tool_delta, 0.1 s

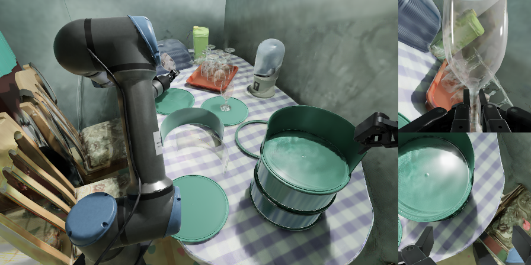R 341 308 264, 16 93 34, 90 0 -43, 87. L -114 567 1062, 47 6 88, 54 -81 -24, 11. Camera 703, 0 68 73, 100 0 0

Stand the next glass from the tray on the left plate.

R500500500500500500501 L495492468500500545489
